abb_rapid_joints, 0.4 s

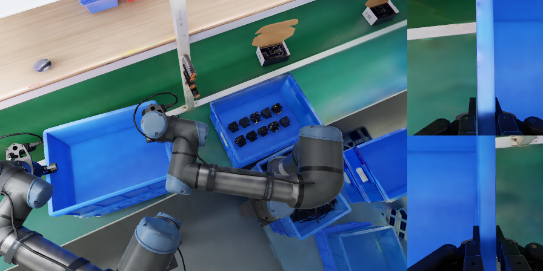R joints -32 -92 -88 -84 79 61, 432 49 352, 21 -2 -98, -8 -100 0, 18. L joints -47 -85 -97 -80 81 46, 476 511 346, 21 -2 -98, -8 -100 0, 18. Camera 91 20 1270, 29 -12 -95, -39 -92 0
T_ROB_R: MoveAbsJ [-31.7,-92.0,-88.3,-84.3,79.1,61.4], vmax, fine, tool0;
T_ROB_R: g_MoveTo 17.5;
T_ROB_L: MoveAbsJ [-47.3,-84.8,-96.6,-80.3,81.1,45.9], vmax, fine, tool0;
T_ROB_L: g_MoveTo 17.5;

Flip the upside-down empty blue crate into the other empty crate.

T_ROB_R: MoveAbsJ [-32.0,-92.3,-89.5,-82.9,79.1,61.2], vmax, fine, tool0;
T_ROB_R: g_MoveTo 0.0;
T_ROB_L: MoveAbsJ [-47.4,-85.0,-97.8,-78.9,81.0,45.7], vmax, fine, tool0;
T_ROB_L: g_MoveTo 0.1;
